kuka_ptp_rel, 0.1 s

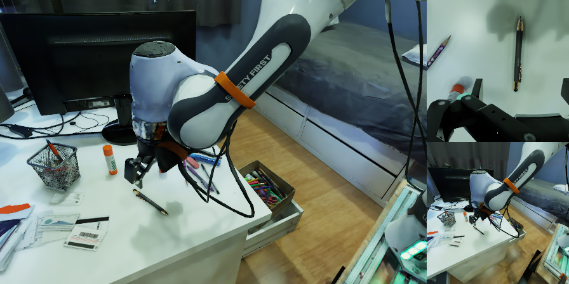R joints 27 31 10 -108 -17 146 39, 542 393 110, 15 2 -99, -18 98 -1, 88. Camera 111 608 579, 57 -56 -60, -67 -74 6

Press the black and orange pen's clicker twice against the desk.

PTP_REL {A1 -0.03, A2 0.02, A3 0.05, A4 0.05, A5 -0.05, A6 -0.10, A7 -0.04}
